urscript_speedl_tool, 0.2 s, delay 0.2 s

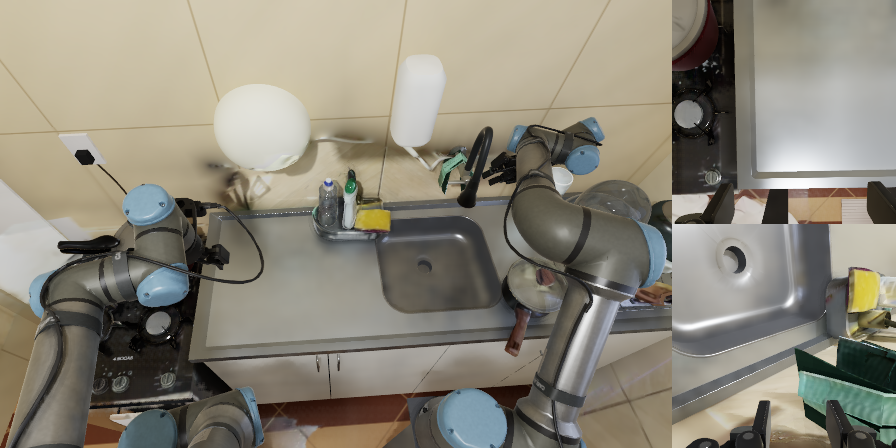R 499 931 830, -69 72 5, -72 -69 5, 40. L -320 796 430, -2 99 17, 100 0 6, 88. Camera 1146, 0 82 57, 100 0 0

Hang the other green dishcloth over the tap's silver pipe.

speedl(in_tool([0.221, 0.004, -0.094, 0.45, -0.14, -0.02]), a=5) # right
rq_move(100) # right
speedl(in_tool([0.000, 0.000, 0.000, 0.00, 0.00, 0.00]), a=5) # left
rq_move(0) # left
